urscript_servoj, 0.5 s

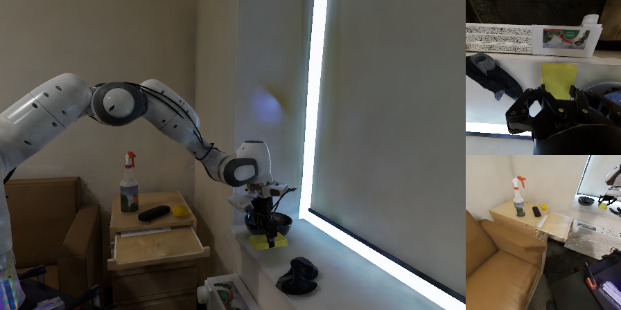R joints -32 50 -5 -82 1 141 6, 611 -461 99, 10 -14 -99, 70 72 -3, 61. Camera -345 -807 554, 88 45 -16, 46 -89 3
servoj([-0.5667, 0.8718, -0.0871, -1.4315, 0.0190, 2.4581, 0.1045])
rq_move(83)

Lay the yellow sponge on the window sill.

servoj([-0.6142, 1.0449, -0.0626, -1.2109, 0.0448, 2.3867, 0.0726])
rq_move(177)
